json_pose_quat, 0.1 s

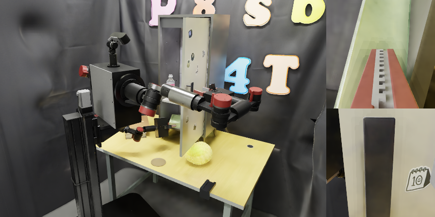R 325 -342 556, -15 99 7, 99 15 0, 69. L 489 78 158, 99 -3 -14, -14 -34 -93, 0. Camera -550 -1216 902, 55 76 -34, 81 -59 0
{"right": {"position": [0.325, -0.342, 0.556], "rotation": [0.556, -0.445, -0.517, -0.474], "gripper": 0.069}, "left": {"position": [0.489, 0.078, 0.158], "rotation": [0.367, -0.612, 0.441, -0.545], "gripper": 0.000}}

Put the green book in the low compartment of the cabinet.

{"right": {"gripper": 0.070}, "left": {"position": [0.499, 0.091, 0.157], "rotation": [0.371, -0.611, 0.439, -0.544]}}
